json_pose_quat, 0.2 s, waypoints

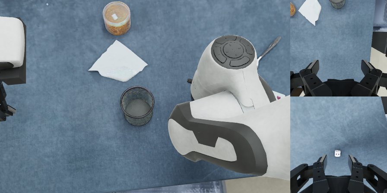R 334 -143 89, -1 0 -100, -92 38 1, 44. L 342 244 329, 5 -1 -100, -100 -1 -5, 85. Camera 114 16 869, 33 -3 -94, -9 -100 0
{"right": {"position": [0.334, -0.143, 0.089], "rotation": [0.002, 0.556, -0.831, -0.002], "gripper": 0.044}, "left": {"position": [0.342, 0.244, 0.329], "rotation": [0.015, -0.712, 0.702, -0.022], "gripper": 0.085}}

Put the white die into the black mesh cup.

{"right": {"position": [0.338, -0.133, 0.059], "rotation": [-0.002, 0.541, -0.841, 0.000]}}
